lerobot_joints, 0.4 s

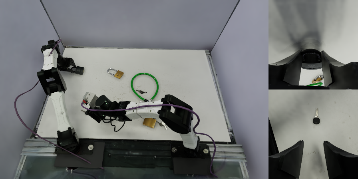R joints 72 115 76 6 2 1, 170 214 102, 29 79 -53, 94 -34 0, 42. L joints 19 157 148 -70 8 -61, 533 444 22, 24 -5 -97, 95 -17 25, 42. Camera -188 -23 925, 53 2 -85, 3 -100 -1
{"right_j1.pos": 72.3, "right_j2.pos": 114.6, "right_j3.pos": 76.0, "right_j4.pos": 6.1, "right_j5.pos": 2.0, "right_j6.pos": 1.1, "right_grip.pos": 48, "left_j1.pos": 19.4, "left_j2.pos": 156.8, "left_j3.pos": 148.3, "left_j4.pos": -69.5, "left_j5.pos": 8.0, "left_j6.pos": -61.0, "left_grip.pos": 48}

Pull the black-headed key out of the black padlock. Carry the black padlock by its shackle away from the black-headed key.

{"right_j1.pos": 72.4, "right_j2.pos": 112.8, "right_j3.pos": 75.6, "right_j4.pos": 3.6, "right_j5.pos": 2.5, "right_j6.pos": 1.6, "right_grip.pos": 48, "left_j1.pos": 18.7, "left_j2.pos": 157.0, "left_j3.pos": 146.8, "left_j4.pos": -68.0, "left_j5.pos": 7.9, "left_j6.pos": -62.3, "left_grip.pos": 82}
